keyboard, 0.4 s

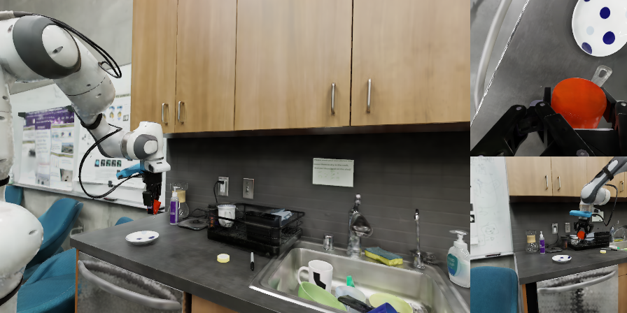R -322 214 921, -3 98 19, 1 -19 98, 51. Camera 517, 0 0 100, 100 -2 0

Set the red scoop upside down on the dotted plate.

> a42 f5 w23 i1 l16 x41
